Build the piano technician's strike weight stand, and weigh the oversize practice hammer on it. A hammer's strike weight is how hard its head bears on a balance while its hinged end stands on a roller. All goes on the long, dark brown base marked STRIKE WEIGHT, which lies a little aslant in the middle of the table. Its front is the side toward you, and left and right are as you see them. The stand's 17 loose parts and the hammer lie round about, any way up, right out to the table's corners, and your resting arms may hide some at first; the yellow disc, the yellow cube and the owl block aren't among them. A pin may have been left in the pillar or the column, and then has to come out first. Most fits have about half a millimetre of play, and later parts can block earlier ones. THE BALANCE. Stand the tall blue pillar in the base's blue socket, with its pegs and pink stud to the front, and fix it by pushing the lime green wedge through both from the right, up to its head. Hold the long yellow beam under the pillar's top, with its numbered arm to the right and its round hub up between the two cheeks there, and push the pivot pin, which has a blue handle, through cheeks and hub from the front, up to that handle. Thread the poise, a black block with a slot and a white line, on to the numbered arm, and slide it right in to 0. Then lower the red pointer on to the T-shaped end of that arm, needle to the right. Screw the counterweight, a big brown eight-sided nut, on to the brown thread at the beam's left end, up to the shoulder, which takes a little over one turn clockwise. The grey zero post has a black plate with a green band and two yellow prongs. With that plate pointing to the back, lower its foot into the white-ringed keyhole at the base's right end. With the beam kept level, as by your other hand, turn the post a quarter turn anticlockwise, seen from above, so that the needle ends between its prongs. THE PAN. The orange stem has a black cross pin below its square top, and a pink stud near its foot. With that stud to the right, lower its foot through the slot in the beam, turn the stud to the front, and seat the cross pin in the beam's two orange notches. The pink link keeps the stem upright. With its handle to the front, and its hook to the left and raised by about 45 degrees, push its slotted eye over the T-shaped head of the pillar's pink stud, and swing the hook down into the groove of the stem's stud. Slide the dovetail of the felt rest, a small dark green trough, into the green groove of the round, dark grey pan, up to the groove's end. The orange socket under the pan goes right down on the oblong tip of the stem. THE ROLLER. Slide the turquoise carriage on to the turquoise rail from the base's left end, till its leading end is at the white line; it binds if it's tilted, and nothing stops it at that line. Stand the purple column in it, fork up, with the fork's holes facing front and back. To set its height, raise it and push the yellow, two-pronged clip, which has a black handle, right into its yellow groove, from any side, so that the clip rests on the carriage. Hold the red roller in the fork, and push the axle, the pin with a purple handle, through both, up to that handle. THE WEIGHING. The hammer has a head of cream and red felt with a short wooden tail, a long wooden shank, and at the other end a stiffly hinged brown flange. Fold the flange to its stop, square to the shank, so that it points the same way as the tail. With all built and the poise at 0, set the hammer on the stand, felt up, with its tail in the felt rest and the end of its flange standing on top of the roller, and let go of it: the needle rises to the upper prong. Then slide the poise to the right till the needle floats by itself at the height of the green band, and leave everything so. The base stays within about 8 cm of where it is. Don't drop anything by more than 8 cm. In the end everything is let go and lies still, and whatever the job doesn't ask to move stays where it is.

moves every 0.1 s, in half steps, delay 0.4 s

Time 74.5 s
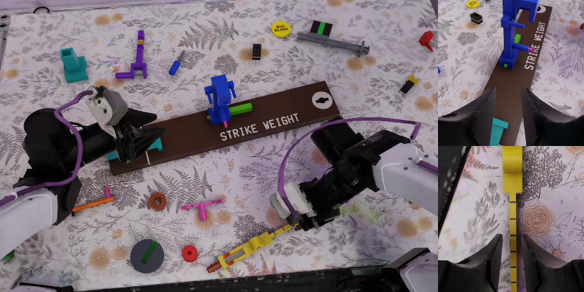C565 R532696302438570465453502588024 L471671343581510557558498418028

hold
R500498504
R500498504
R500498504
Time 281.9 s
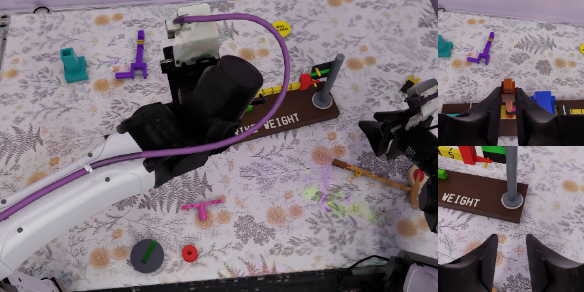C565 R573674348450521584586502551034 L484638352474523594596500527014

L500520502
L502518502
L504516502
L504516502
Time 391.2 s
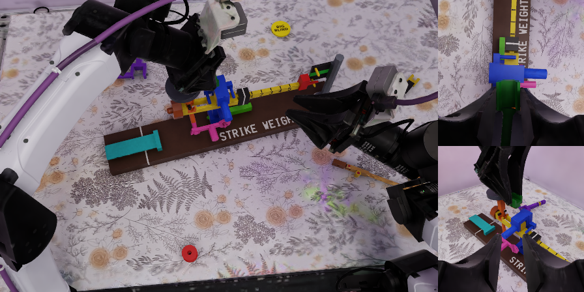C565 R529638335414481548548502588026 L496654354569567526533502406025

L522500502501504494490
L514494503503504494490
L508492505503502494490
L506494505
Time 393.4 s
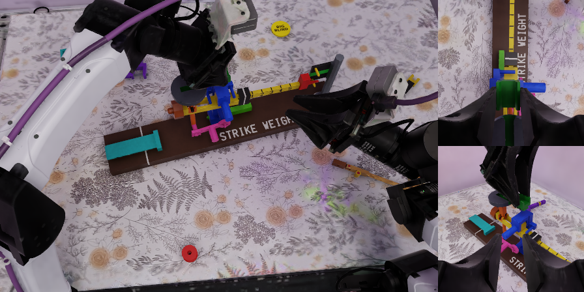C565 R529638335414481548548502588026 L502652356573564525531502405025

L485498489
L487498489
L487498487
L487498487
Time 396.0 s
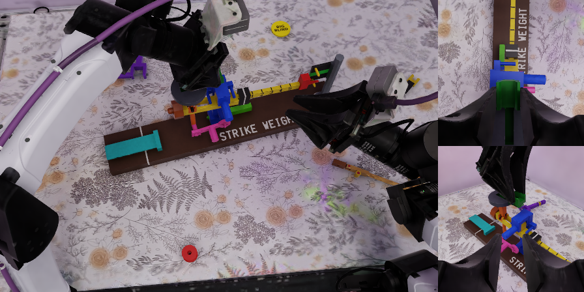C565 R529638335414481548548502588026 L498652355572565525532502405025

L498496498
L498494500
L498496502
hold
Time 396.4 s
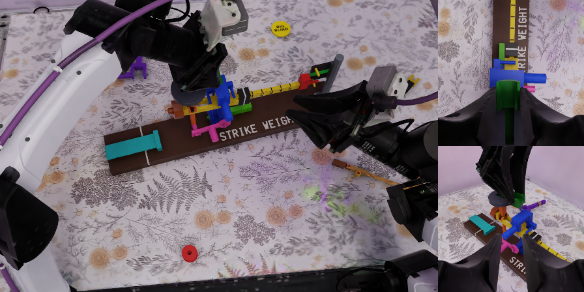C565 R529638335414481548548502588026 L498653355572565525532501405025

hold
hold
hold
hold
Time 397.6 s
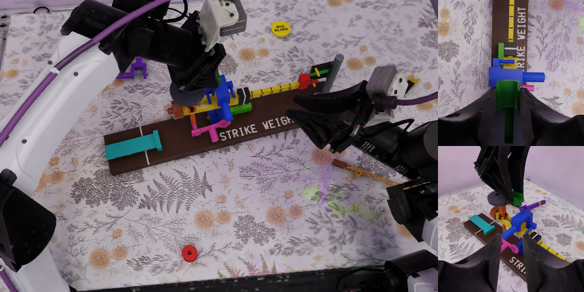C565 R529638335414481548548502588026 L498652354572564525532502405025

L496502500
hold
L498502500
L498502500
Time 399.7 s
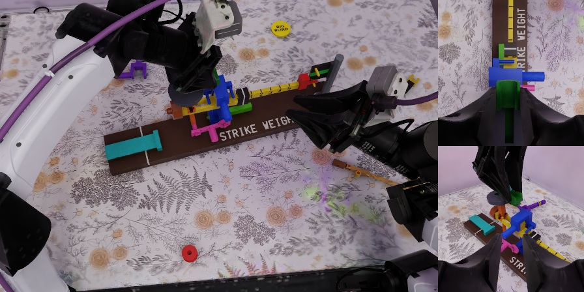C565 R529638335414481548548502588026 L497652354574563525530503405025

L506522497495500506490
L506524497495500506490
L506526499495500506490
L506526499495500506490
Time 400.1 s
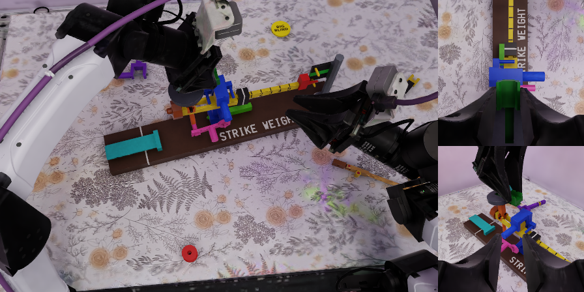C565 R529638335414481548548502588026 L497652354574563525529504404025

L506526499495500506490
L506526499
L506524499
L504522498
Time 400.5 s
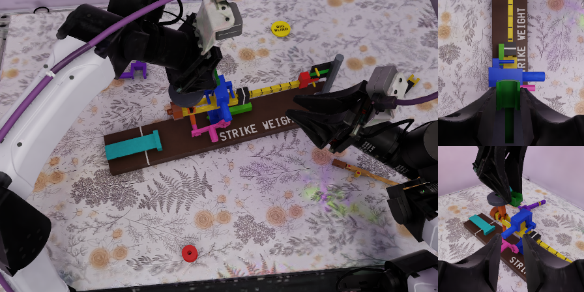C565 R529638335414481548548502588026 L497652354574563525529503404025

L504522498
L504522498
L504522498
L502520500
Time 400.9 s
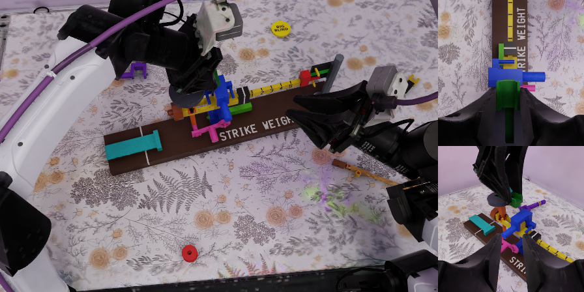C565 R529638335414481548548502588026 L497653354574563525529503404025

L500520500
L500518502
L500516500
L500512500
L500508498
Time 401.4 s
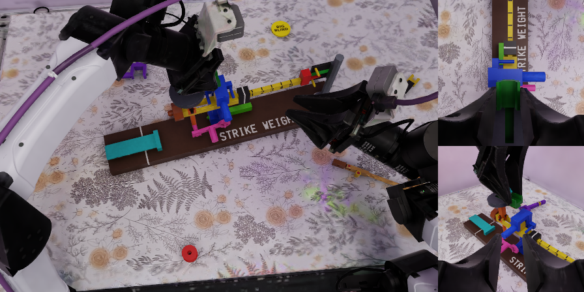C565 R529638335414481548548502588026 L497653354573564525529504404025

L498504498
L498504498
L498504498
L498504496
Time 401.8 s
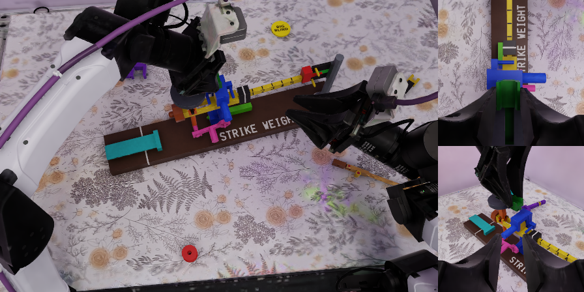C565 R529638335414481548548502588026 L498654354573564524529504404025

L498504496
L498504498
L498504496
L498504498
L498504498
L498504498
L504502498
L510500499
L514498501
L514494503
L515480509
L517464512506498497490
L515460513508498497490
L511456513508498495490
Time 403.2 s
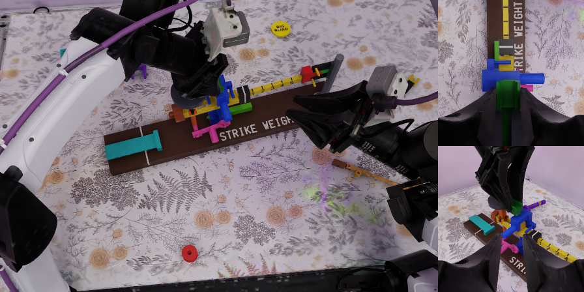C565 R529638335414481548548502588026 L499658353571567522528501404025

L509450513511498493490
L507446513513498493490
L507444513513498493490
L507442513513500491490
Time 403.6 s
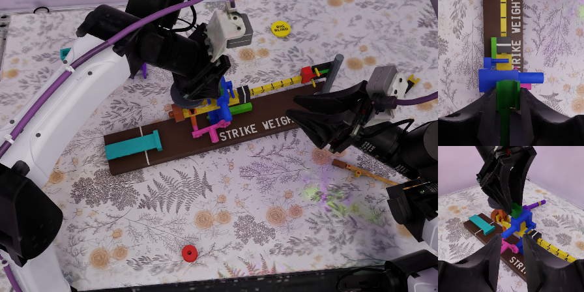C565 R529638335414481548548502588026 L499659353570569520529499404025

L505446512513500491490
L503452512513500491490
L505454512513500491490
L503454512515500491490
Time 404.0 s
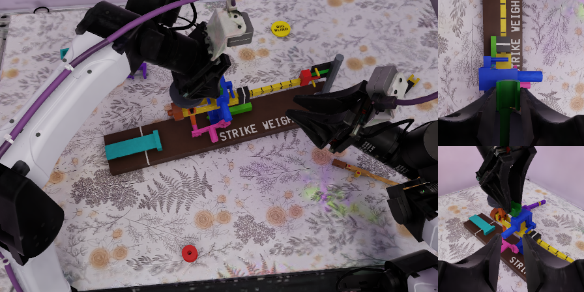C565 R529638335414481548548502588026 L498658353569570520529499404025

L503454510513500491490
L501454510515500491490
L499454510513500491490
L497454510513500491490
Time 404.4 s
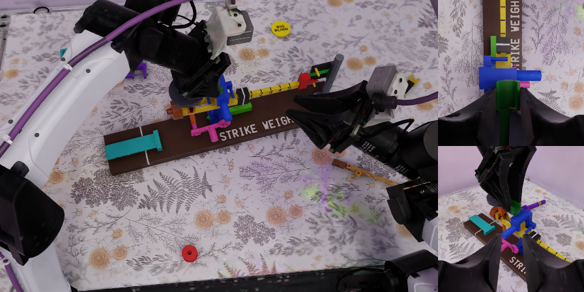C565 R529638335414481548548502588026 L498657353569570520529499404025

L495454510513500491490
L493454507513500491490
L493454507513500491490
L495456508513500491490
L495456508513500491490
L495456508513500491490
L495456508513500491490
L495458508513498493490
L497462506512498495490
L497470506510498497490
L497472506510498497490
L497476506508498497490
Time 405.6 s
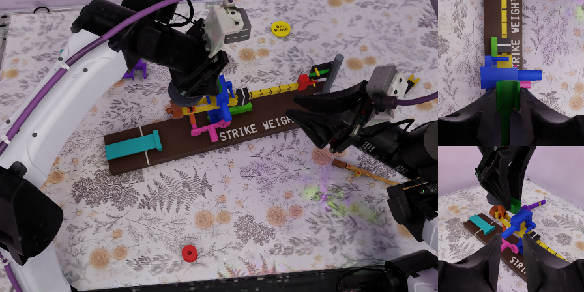C565 R529638335414481548548502588026 L498656353570568520528499404025

L502488504
L514508503
L514520505
L514520505
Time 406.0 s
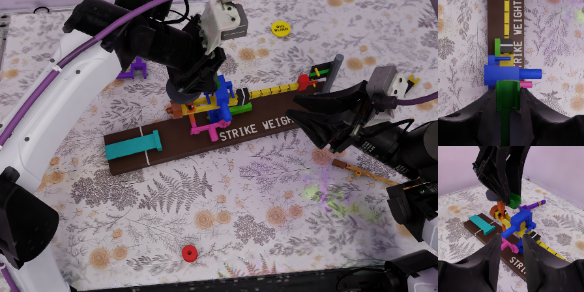C565 R529638335414481548548502588026 L496652353571567523530502404025

L513518507
L511518507
L507518507
L508510505
L506500501
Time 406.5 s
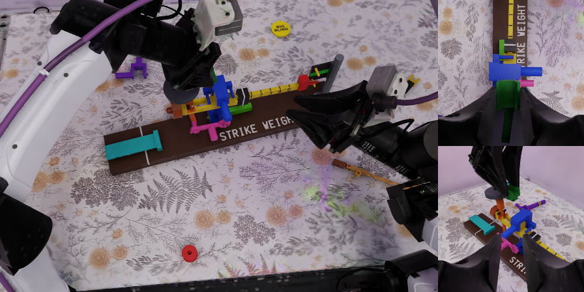C565 R529638335414481548548502588026 L496649353572565525530504405025

L504496498
L504496498
L502496500
L502496500
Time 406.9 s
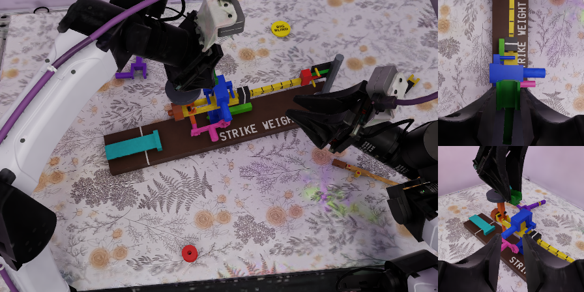C565 R529638335414481548548502588026 L496652354571566524530503405025

L502496500
hold
hold
hold
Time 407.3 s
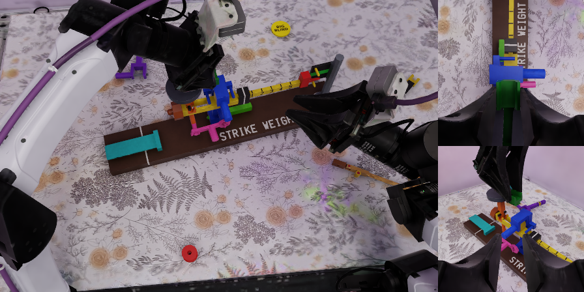C565 R529638335414481548548502588026 L497652354571566524530503405025

hold
hold
hold
hold
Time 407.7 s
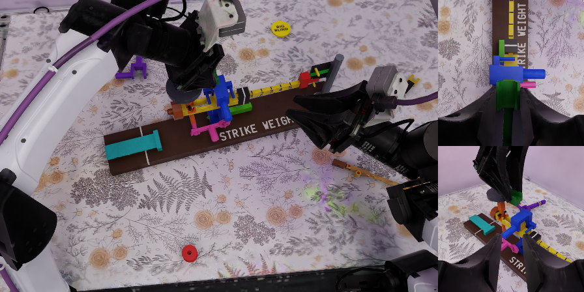C565 R529638335414481548548502588026 L497652354571566524530503405025

hold
hold
hold
hold
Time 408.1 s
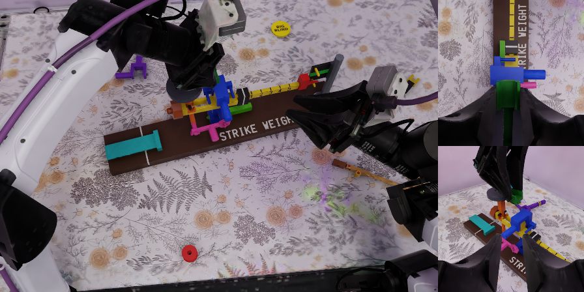C565 R529638335414481548548502588026 L497651354571566525530503405025

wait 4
L504502496
L510502495
L510502497498502502490
L510504499
L508504501
L504506498
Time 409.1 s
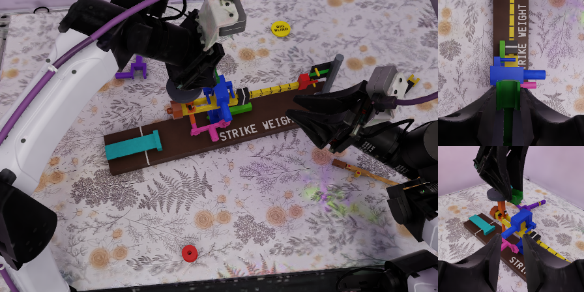C565 R529638335414481548548502588026 L497651354571566524530503405025

L506504497
L506502499
L508502501
L508502503
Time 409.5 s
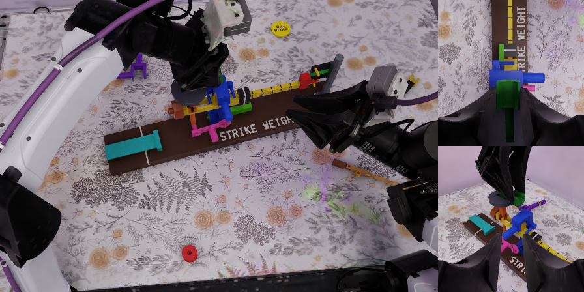C565 R529638335414481548548502588026 L499651355572566524529503404025

L504502500
hold
L498502498
L496502498
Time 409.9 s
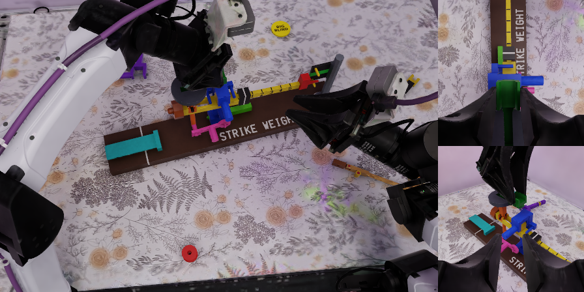C565 R529638335414481548548502588026 L500651355572566523528503404025

L496502500
L496502500
hold
hold
hold
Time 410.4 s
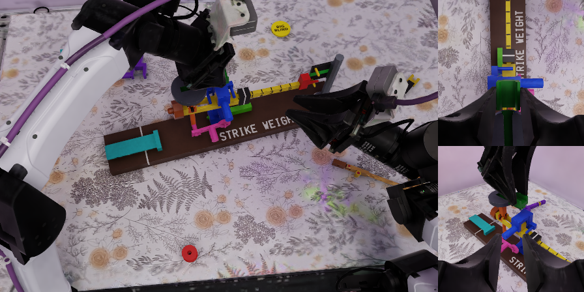C565 R529638335414481548548502588026 L501652355572566523528503404025

hold
hold
R508494499491508507500
R514486497481516514500
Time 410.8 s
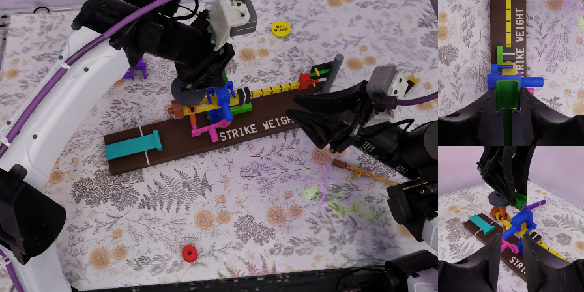C565 R529638335414481548548502588026 L500652355571566523529502404025

R506484497457524532500
R494488497436530549500
R462512499412528565500
R445532505397528575500
R433544510397530577500
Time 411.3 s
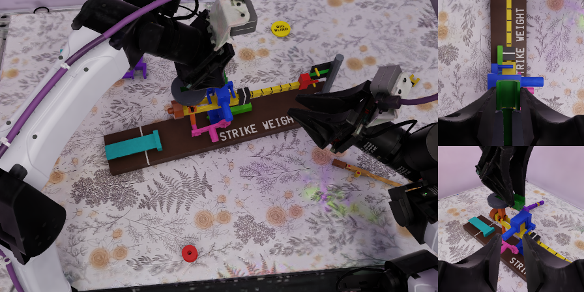C565 R530636335417479551551505586026 L500652355571567523529503404025

R433550514401534576500
R434552516411538575500
R437542513421542575500
R439528513435548579500
